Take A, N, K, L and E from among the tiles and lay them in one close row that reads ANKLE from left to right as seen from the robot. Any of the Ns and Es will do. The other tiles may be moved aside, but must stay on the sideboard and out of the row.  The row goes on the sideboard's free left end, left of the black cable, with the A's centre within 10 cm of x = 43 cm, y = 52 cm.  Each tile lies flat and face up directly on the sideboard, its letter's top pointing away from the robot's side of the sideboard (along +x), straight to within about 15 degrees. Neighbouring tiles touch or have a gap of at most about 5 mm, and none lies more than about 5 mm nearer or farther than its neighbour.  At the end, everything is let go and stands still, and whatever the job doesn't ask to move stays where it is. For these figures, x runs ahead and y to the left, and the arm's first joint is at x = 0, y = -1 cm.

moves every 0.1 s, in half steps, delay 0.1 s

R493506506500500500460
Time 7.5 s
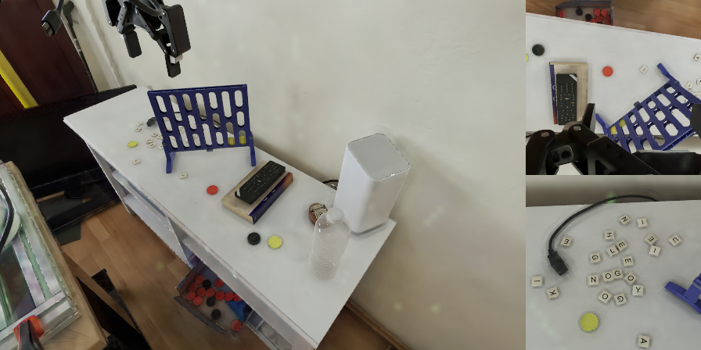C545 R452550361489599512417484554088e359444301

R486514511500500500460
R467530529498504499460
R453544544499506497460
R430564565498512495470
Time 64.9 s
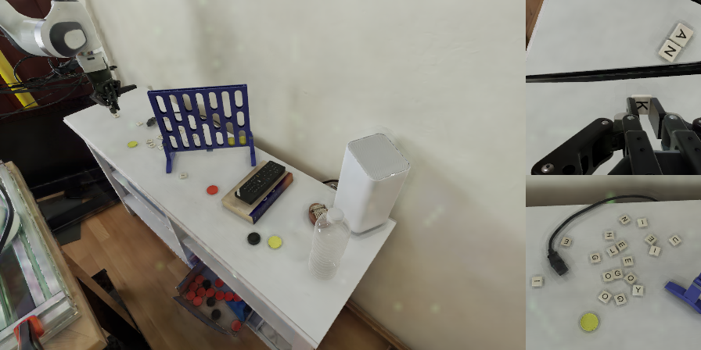C545 R355632472499600500537500593018e346487387

R478548547499574497490
R488550541499562497490
R496550531498542499490
R502548525498524499490
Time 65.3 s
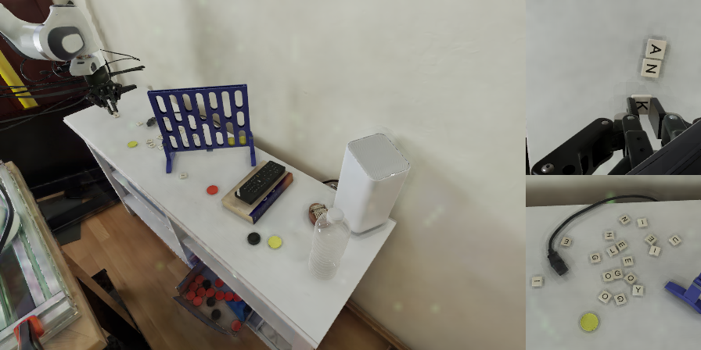C545 R352637476500600500566500575018e341493389

R505538522500512500490
R504528520500506500490
R504520520
R502516519
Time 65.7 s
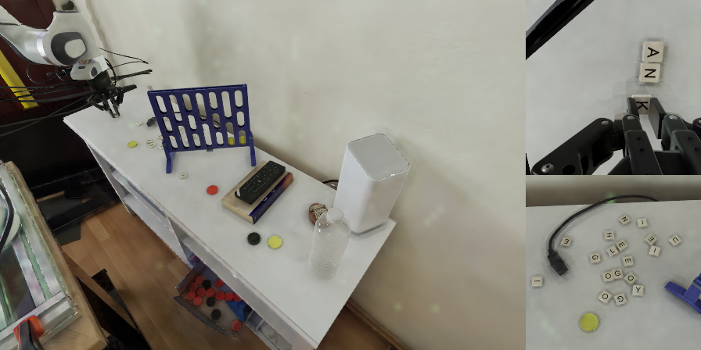C545 R352639476500600500569500573018e340496390

R502516519
R502516519
R504516515
R504514511
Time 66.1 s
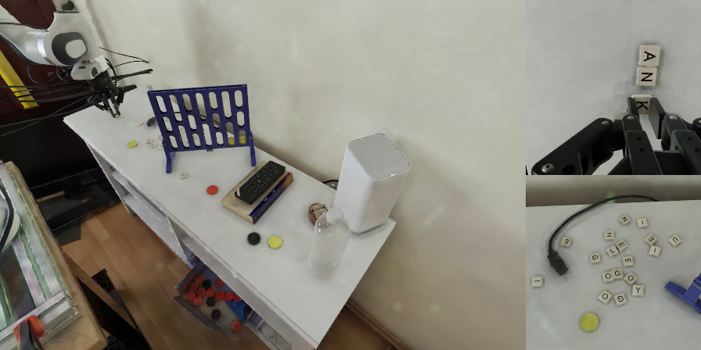C545 R352640477500600500569500572018e340497390

R502508505
R499504502
hold
R496496498
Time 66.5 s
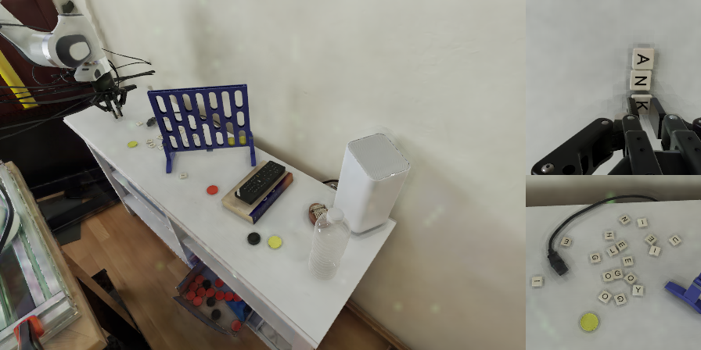C545 R353642479500600500570500572018e340499391

R496496498
R497496496
R497496496
R497496496
R497496496
R499496497
R500496496
R502496496
R502496496
R501502498
R499508497
R498510499
R500512500
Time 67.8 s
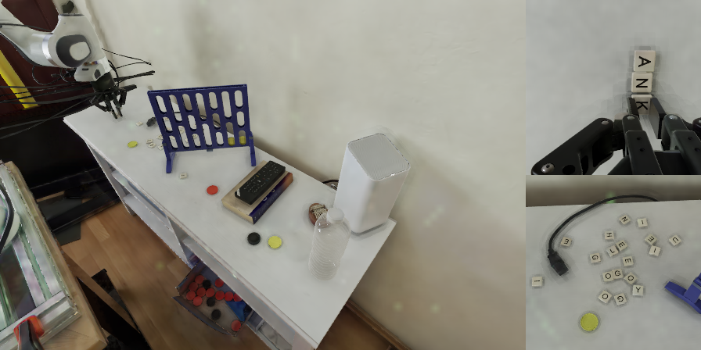C545 R352642479499600500570501572018e341499392

R502516501
R504514502
R504514502
R505514503
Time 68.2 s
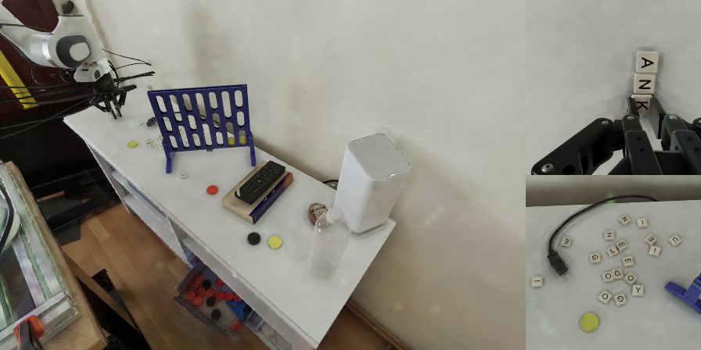C545 R352642478499600500570501572018e341499392

R505514503
R505514503
R504512502
R503510504
R503506508
R502502510
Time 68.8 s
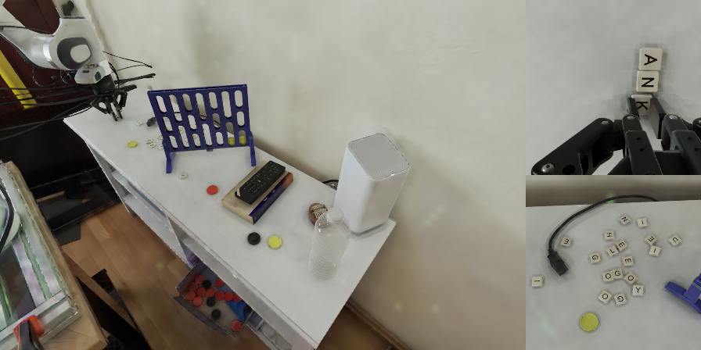C545 R352644477499600499570502572018e341500392

R502502510
R502502505
hold
hold
